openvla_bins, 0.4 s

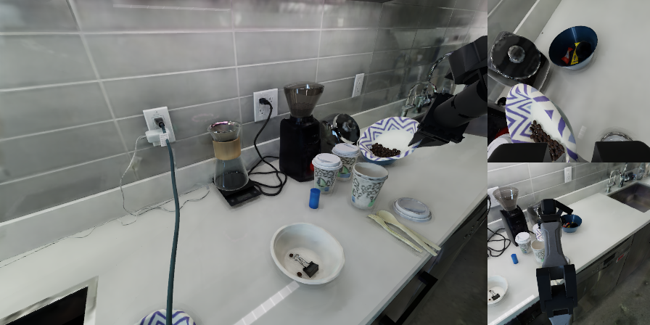R 438 -47 504, 23 18 96, 83 48 -29, 9. Camera 433, -7 -88 -47

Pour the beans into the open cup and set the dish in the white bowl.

122 130 125 139 142 102 0
